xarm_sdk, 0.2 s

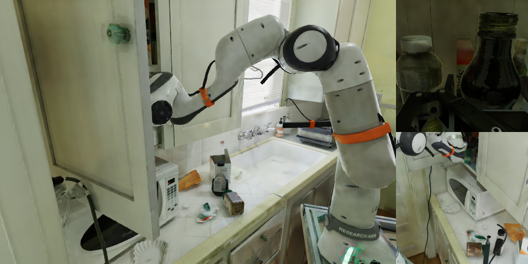R 829 -37 522, 86 -50 -8, -50 -87 0, 77. Camera 251 682 684, 30 -91 -30, -95 -31 0
arm.set_servo_cartesian([828.6, -36.8, 521.9, -179.7, -85.7, -30.2])
arm.set_gripper_position(783)

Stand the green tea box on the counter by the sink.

arm.set_servo_cartesian([812.6, -27.8, 525.8, -182.8, -85.8, -27.1])
arm.set_gripper_position(787)
